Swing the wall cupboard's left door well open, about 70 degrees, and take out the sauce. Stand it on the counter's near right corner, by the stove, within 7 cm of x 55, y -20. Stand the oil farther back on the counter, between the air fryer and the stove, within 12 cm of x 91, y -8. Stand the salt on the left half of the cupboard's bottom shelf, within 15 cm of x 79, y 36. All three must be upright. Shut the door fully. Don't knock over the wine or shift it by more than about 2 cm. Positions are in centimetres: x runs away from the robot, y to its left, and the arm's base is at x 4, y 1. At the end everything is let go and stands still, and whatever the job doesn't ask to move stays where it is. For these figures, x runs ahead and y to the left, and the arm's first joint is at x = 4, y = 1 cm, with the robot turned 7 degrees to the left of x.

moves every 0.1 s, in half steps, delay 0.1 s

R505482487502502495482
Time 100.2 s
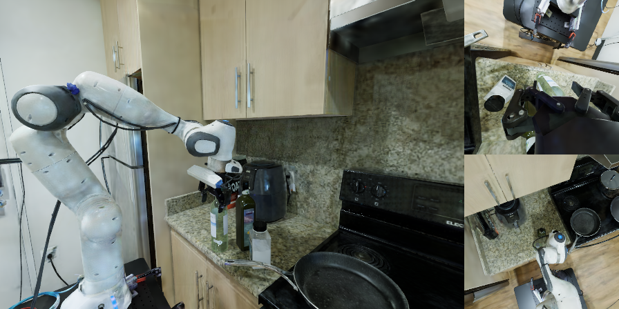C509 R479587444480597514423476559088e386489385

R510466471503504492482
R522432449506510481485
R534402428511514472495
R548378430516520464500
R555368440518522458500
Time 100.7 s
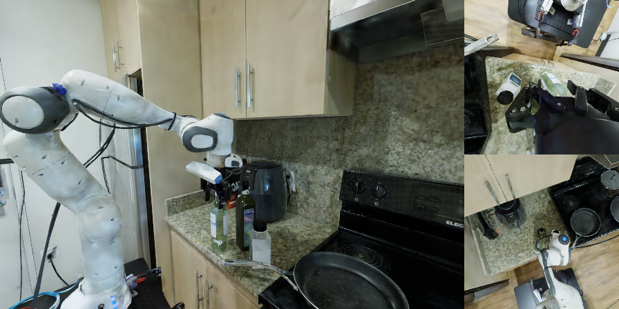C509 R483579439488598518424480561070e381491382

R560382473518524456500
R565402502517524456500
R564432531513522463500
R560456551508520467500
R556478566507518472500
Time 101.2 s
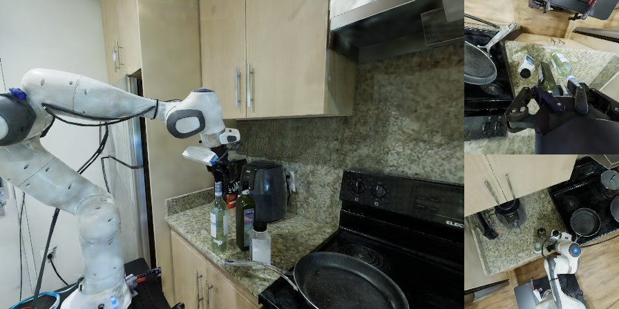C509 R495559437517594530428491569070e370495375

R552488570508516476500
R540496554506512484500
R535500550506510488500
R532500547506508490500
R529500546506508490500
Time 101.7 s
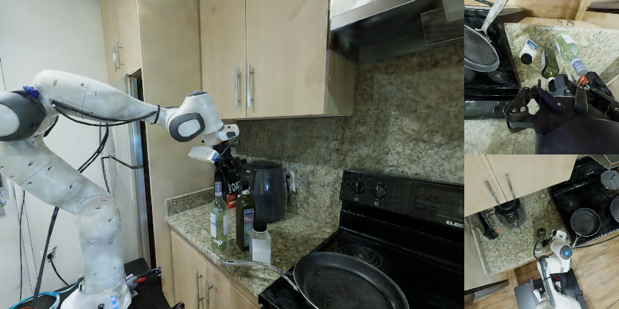C509 R502557447531590531433498574070e372494378

R525502543505508491500
R518502533504506494500
R516502528505504496500
R514500524505504496500
R514500524505504497500
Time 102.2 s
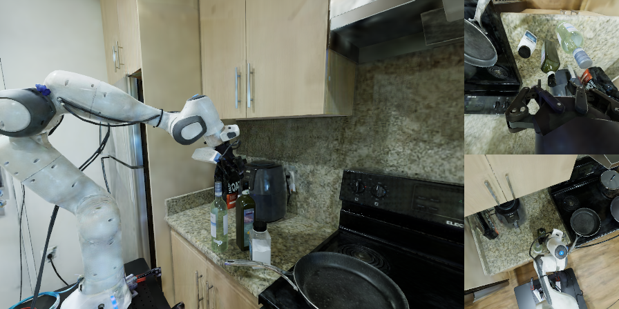C509 R506557453537588532434500575070e374493380

R512500525505504497500
R513502527504504498500
R513502527503504496500
R510500522
R510500515
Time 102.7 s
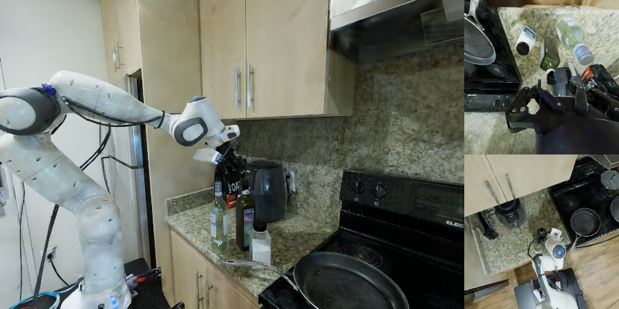C509 R507557456539586532435501576070e375492382

R507500510
R508498507
R508498507
R507498505
R505498506
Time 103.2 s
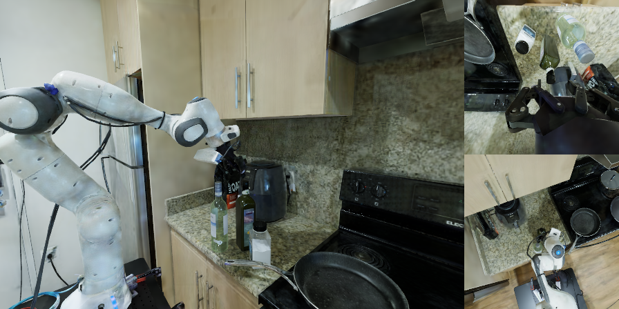C509 R507557458539586532436501577070e376492382

R504500505
R504498503
hold
R504498498
R503498496
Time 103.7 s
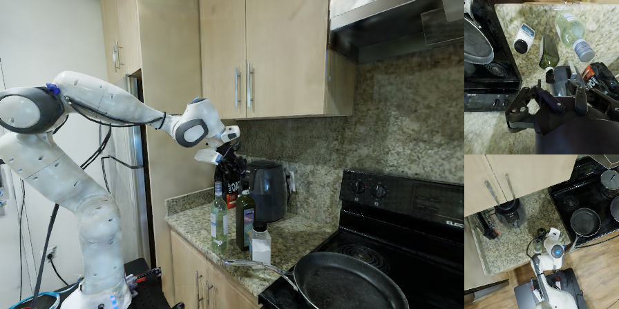C509 R508557458539586533436500577070e376492383

R503498496
hold
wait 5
R507520505
R517538512
R527560520
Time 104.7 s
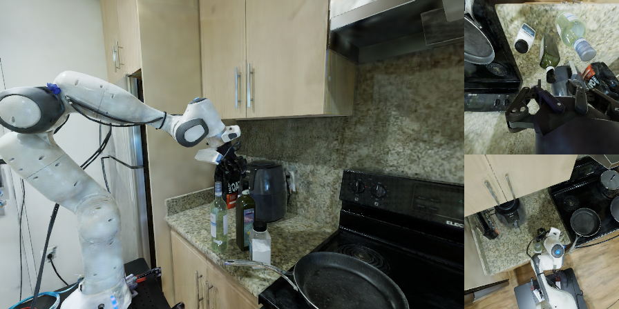C509 R508558458540586532436500577070e377491384

R535578527
R535584532
R532582533
R521556525
R513538518
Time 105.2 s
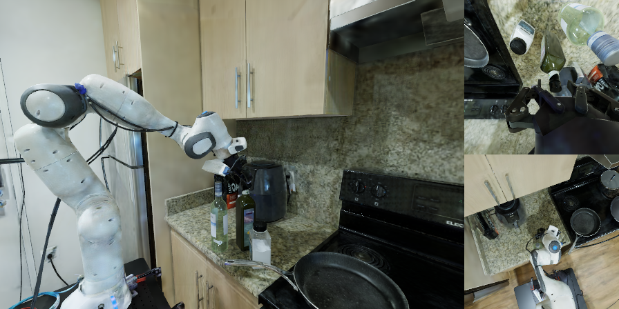C509 R515570462539586531438500578070e386489390

R508522512
R505514511504496498500
R505514511504496498500
R503510510503496496460
R502506508501494497460
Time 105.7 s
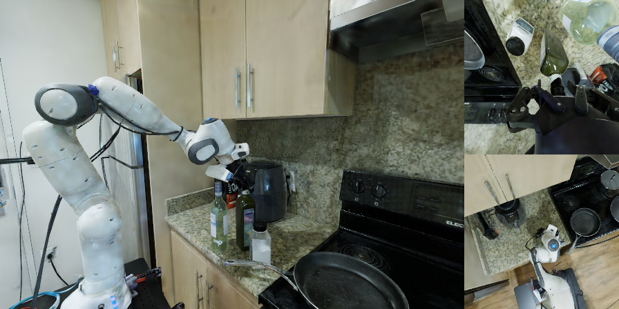C509 R517575464539587531438500579068e390488393

R499504507501494497460
R497500508501494497460
R497498508503494496460
R496498506503496496462
R498500501502496499471
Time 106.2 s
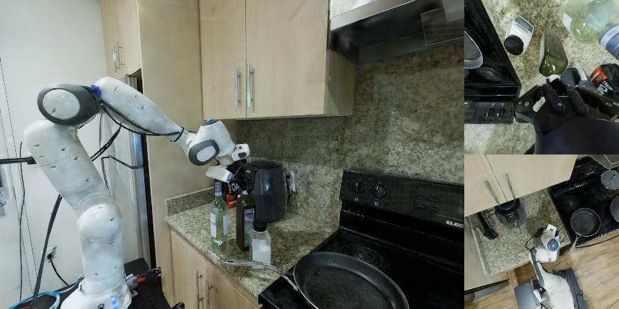C509 R517576465539586532437500578030e391488393

R499500498502498499471
R499500498502498499471
hold
hold
R496500500
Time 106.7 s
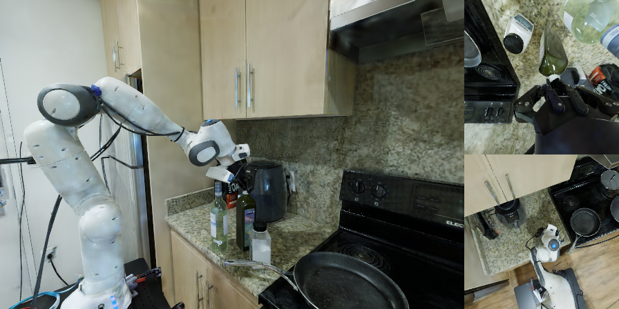C509 R517576465539586533436500577030e392488392

R496500500
R495484498
R495468498
R496454497
R496440497
R497440499
R502440499
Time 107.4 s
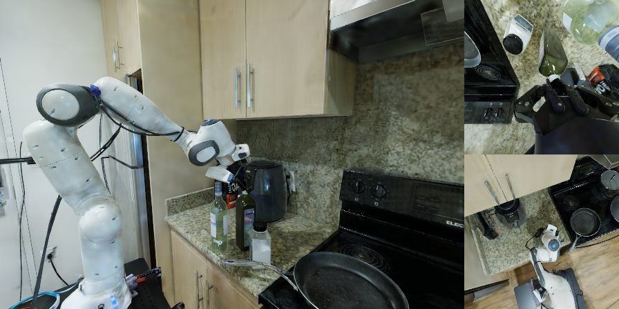C509 R516576465538586533436499577030e392488392

R506440499
R509442500
R509442500
R509442500
R509444500
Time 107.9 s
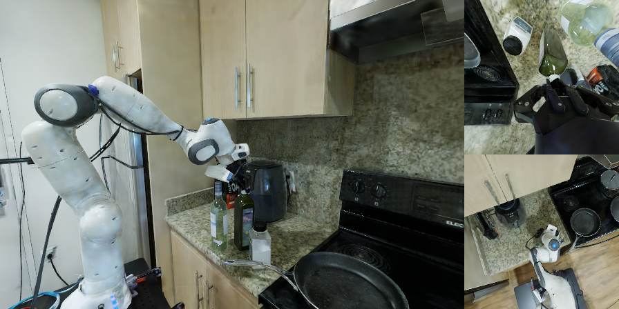C509 R516574465537587533435498576029e391488391

R509456500
R505476502
R501496502
R501508502
R501512502
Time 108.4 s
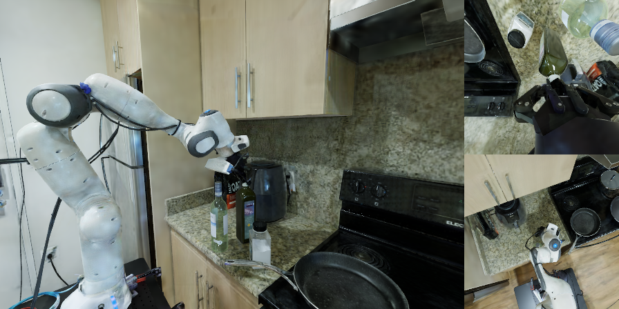C509 R517567465540585534436499577029e388488390

R503510501
R503510501
R504508500
R504506500
R503502501
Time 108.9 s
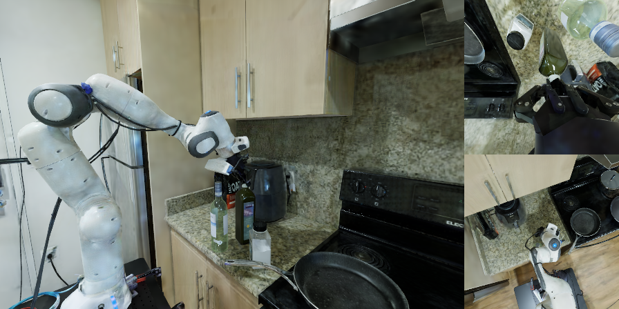C509 R516568465539586533436499577029e389488390

hold
R503496501
R503496501
R522496509501504497490
R541494516499508498490
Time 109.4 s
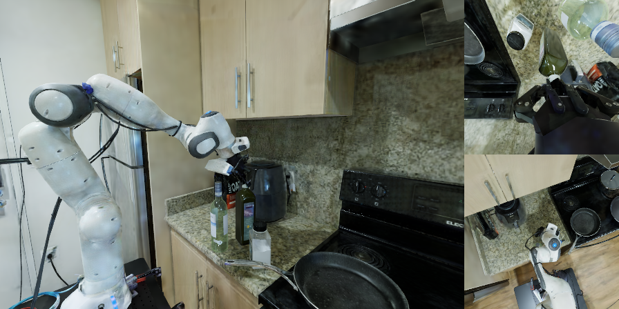C509 R517568465539586533436499577029e390488391

R565494524499512498490
R586494530500514500490
R600494536500514500490
R607494537498514501490
R608496539498516501490
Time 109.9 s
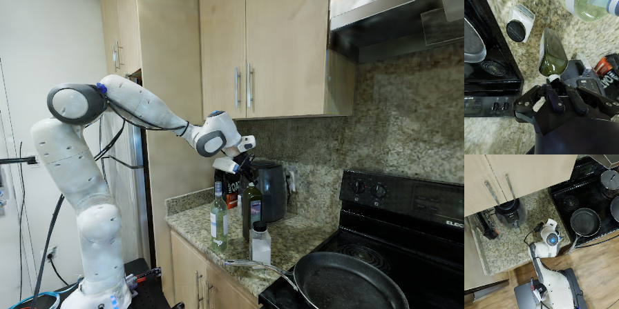C509 R526567468542586531442499581029e396488397

R608496539498516501490
R607496537498516501490
R606496535498516501490
R605496534498514501490
R604496532498514501490
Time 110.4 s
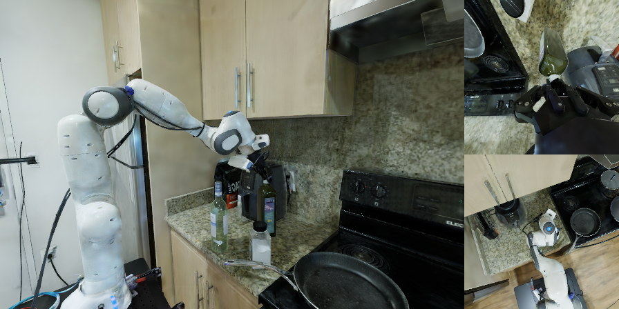C509 R543567474545585527450499587029e409489407

R604496532497514504490
R603498530497516504490
R603498530495516504490
R605498529495516504490
R604500527495514504490
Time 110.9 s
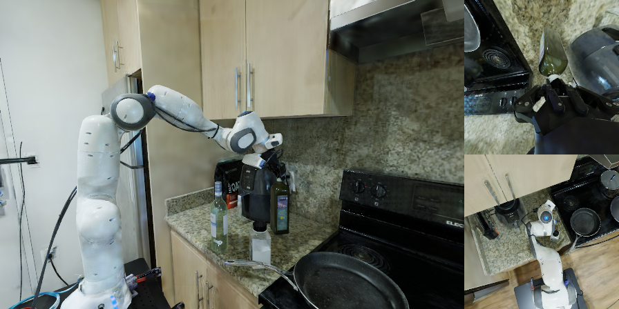C509 R560566479548585523458499591029e422493416

R603502524497514504490
R581502516496510502490
R564518513496508502490
R550528511497506504490
R538534510495506504490
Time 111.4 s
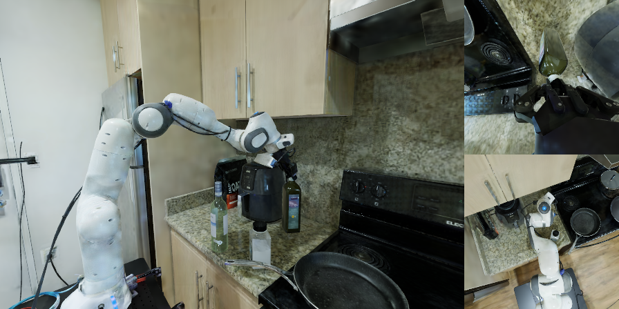C509 R574567483549585519465499594029e433500423

R530528508497504504490
R522524505
R517520503
R512516501
R512516501
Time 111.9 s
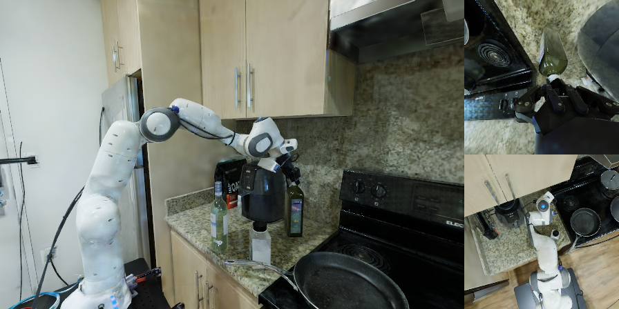C509 R577573484549586518467499594029e437503426

R510516502
R510516502
R510514502
R510510502500500500536
R507506501500500500536
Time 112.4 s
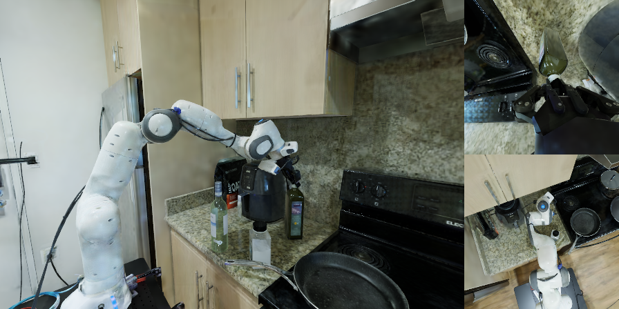C509 R577576484548586517467500594029e438504426

R505506502500500500536
R496526497498500505527
R488546493495500509518
R488550493495500509510
R488544494495500509500
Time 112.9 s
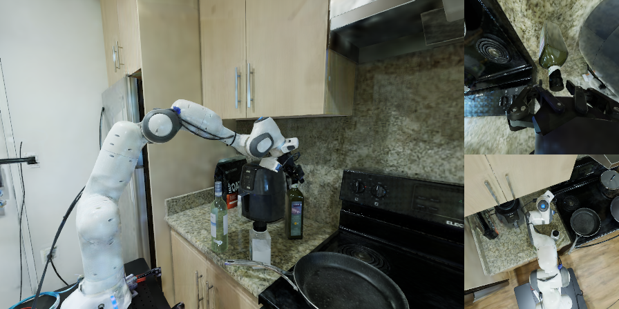C509 R580572484551584518467500594065e438504427

R490528498496500506500
R492512502
R493500503
R495494503
R497494499
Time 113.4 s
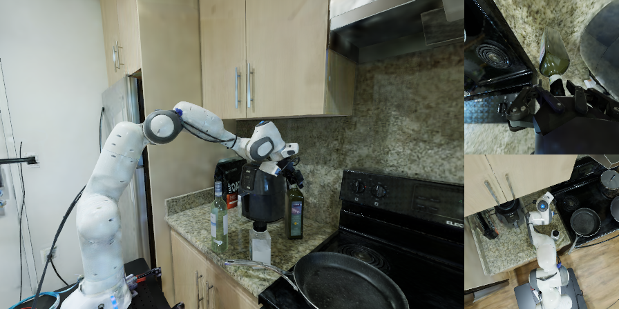C509 R578577484549586516467500594066e439505428

R499494498
R499494498
R499494498
R498494501
R498496501
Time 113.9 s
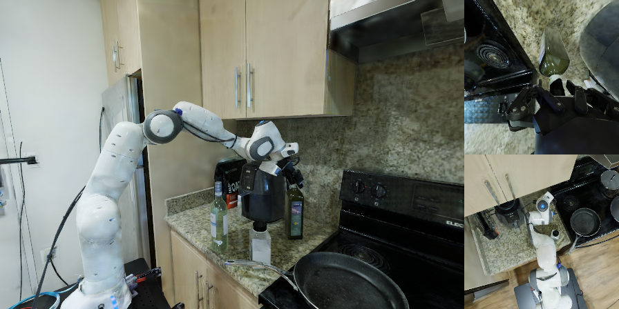C509 R578577484548586516467500595066e438505428

hold
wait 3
R489480496
R478460491
R456428483
R436402473
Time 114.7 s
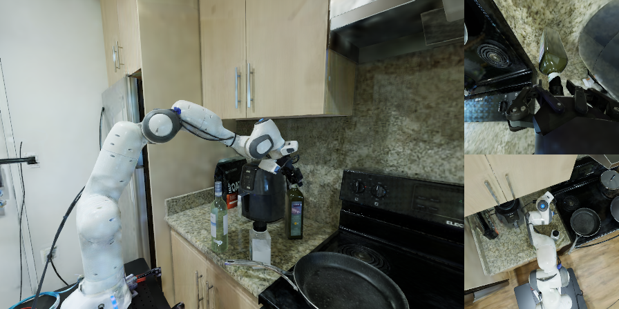C509 R577574484548586517467500594066e437504426

R422412458497500504522
R410432443496500506522
R413480431494500510519
R417520425493500512510
R422548422491500513500
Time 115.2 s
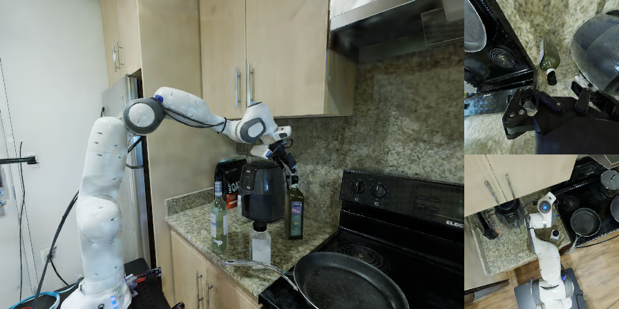C509 R566559478545588518467498594087e427496420

R427558422489500514500
R428556424489498514500
R428550424491498513500
R429546423491498513500
R429544421491498513500
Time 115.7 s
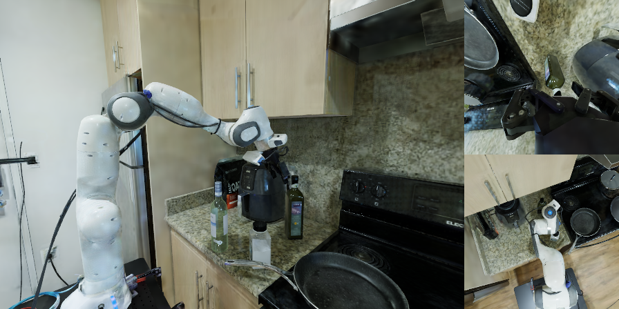C509 R554568466535593514467498594088e420492413

R429544419491498513500
R431542418491498513500
R431542418491498513500
R431542418490498512500
R431542418490498512500
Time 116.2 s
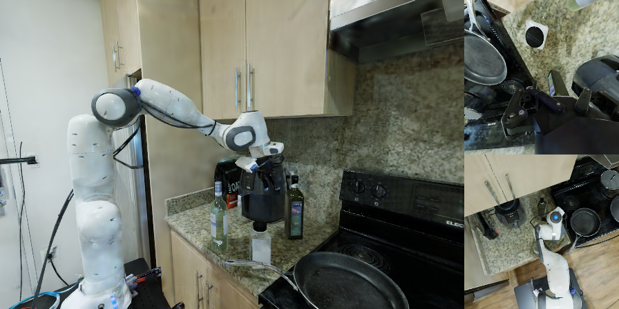C509 R542576454525596511466498594088e414490408

R435540420490498512500
R450528438493500508500
R458524445494500505500
R462520449494500505500
R465520450494498505500
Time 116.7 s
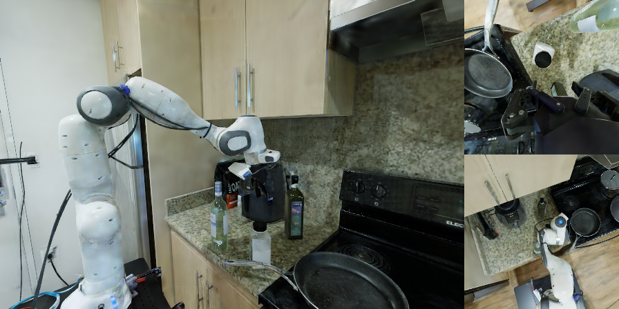C509 R532582444517598509466498594088e409489403

R470518452493498503500
R479512461494500501500
R483510466494500501500
R485510469494500501500
R487510469494500501500
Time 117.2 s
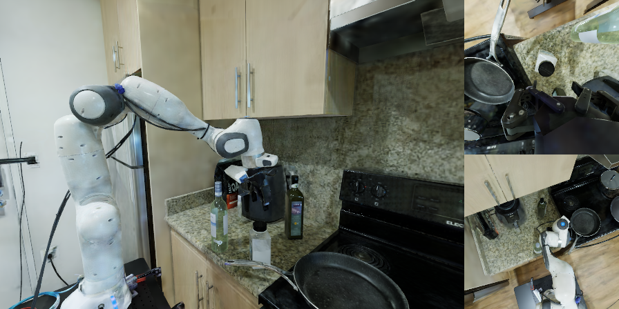C509 R527585439513599508465497594088e407488401

R486510467494500501500
R486510467494500501500
R486508467493500499500
R490506469495500498500
R492504475
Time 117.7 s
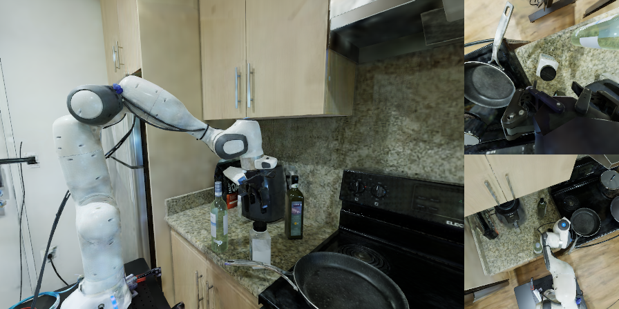C509 R525587437511599507465498594088e407488401

R496502478
R498502479
R499502480
R499502480495500498500
R501502484
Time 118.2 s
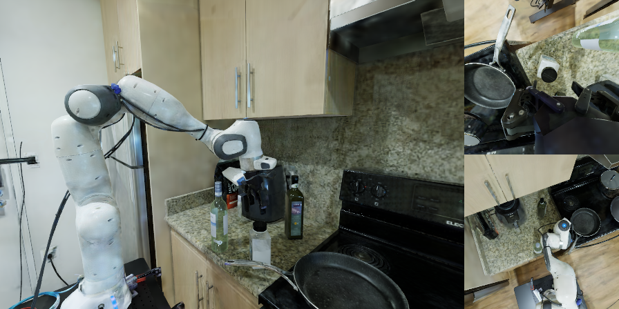C509 R524587435511599506465498594088e406488400

R500500491
hold
hold
R502500504
R502500504
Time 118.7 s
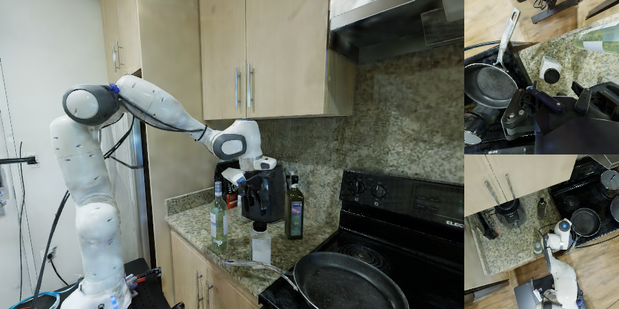C509 R524587433511599504465500593088e405488400

R504500503
hold
hold
hold
hold
hold
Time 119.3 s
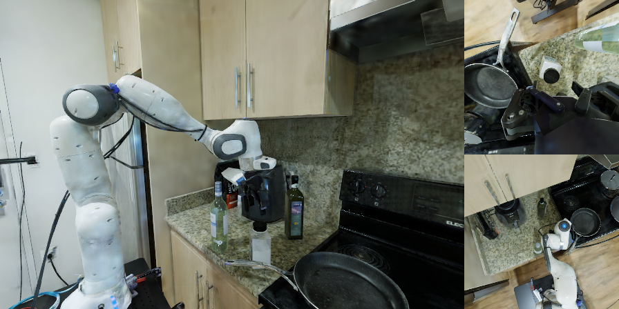C509 R524587433511599504465500594088e405488400

R506520504
R509540505
R510566506
R512584507
R513586509
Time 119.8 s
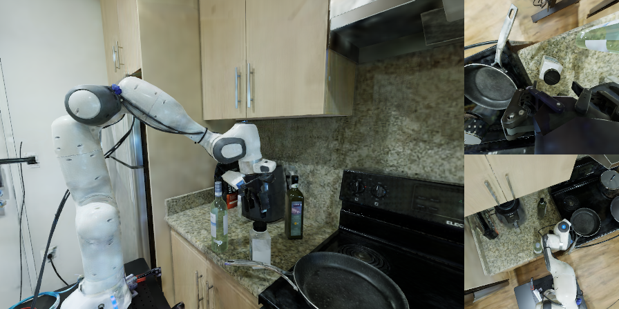C509 R525591434512599504465500594088e407488401

R513580509
R513560509
R511544508
R511532508
R508526507
